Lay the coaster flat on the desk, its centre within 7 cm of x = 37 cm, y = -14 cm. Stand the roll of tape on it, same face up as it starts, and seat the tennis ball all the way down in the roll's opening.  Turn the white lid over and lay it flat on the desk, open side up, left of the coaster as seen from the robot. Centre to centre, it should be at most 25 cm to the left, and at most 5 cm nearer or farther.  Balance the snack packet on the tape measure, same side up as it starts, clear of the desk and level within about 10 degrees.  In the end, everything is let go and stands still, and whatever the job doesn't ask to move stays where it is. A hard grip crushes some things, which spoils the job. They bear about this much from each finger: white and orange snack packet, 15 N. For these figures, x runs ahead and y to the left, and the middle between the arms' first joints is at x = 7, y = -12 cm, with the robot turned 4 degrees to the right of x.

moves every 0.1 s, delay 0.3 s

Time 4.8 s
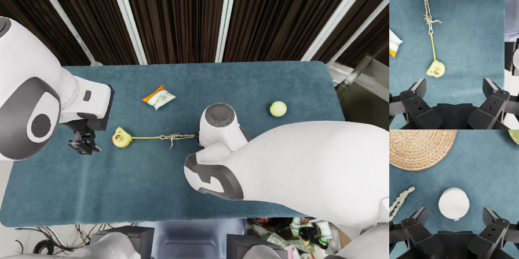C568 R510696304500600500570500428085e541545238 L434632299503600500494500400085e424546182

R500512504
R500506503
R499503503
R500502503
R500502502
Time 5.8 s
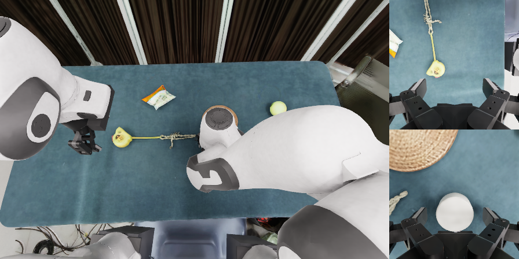C568 R510703304500600500570500429085e540549246 L434632299503600500494500400085e424546182

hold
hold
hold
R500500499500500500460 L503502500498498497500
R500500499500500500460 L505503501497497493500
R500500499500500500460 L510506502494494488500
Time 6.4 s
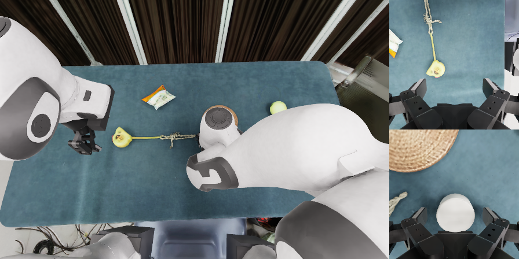C568 R510704305500600499570500429085e540550246 L434632299503600500494500400085e424546182

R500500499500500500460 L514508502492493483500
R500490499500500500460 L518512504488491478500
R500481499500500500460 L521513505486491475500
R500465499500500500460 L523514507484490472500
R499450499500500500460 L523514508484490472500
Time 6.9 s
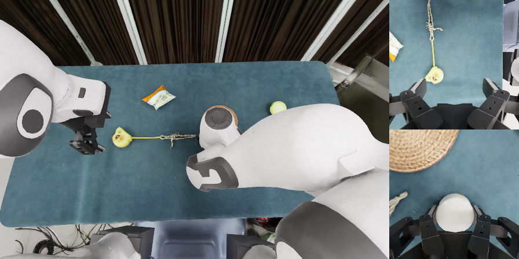C568 R510704305500600499570500429051e540549245 L437633299517599497501497400085e423545185

R498441497499500506490 L523515509484489471500
R497438496499500512490 L523514509484489471500
R498446494499499521490 L523514509485490471500
R501456491500498527490 L522513509485490471500
R501465488500498531490 L522513509485490471500
